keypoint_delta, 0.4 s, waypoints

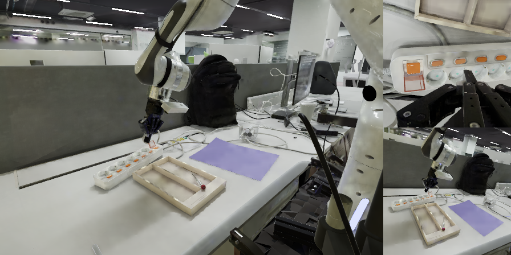R -175 292 748, -27 96 -8, -46 -20 -86, 0. Camera 407, 0 31 95, 100 0 0

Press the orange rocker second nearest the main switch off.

R495499503500501503495499496
